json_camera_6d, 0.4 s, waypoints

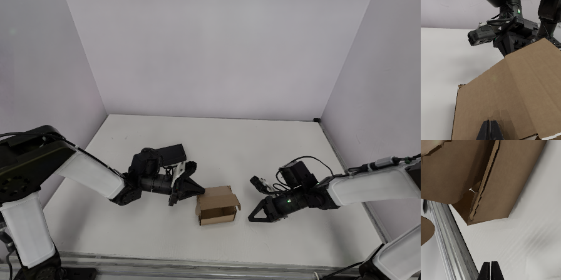R 129 237 667, -80 49 35, 52 27 81, 0. L -30 156 676, 95 21 21, 2 65 -76, 0. Camera 675, 1 -75 -66
{"right": {"position": [0.129, 0.237, 0.667], "rotation": [-0.303, -0.831, 0.467, 0.523, 0.265, 0.810], "gripper": 0.000}, "left": {"position": [-0.030, 0.156, 0.676], "rotation": [0.298, -0.733, -0.612, 0.023, 0.646, -0.763], "gripper": 0.000}}

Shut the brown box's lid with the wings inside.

{"right": {"position": [0.123, 0.216, 0.659], "rotation": [-0.436, -0.898, 0.051, 0.327, -0.105, 0.939], "gripper": 0.000}, "left": {"position": [-0.032, 0.180, 0.680], "rotation": [0.344, -0.720, -0.603, 0.034, 0.651, -0.758], "gripper": 0.000}}
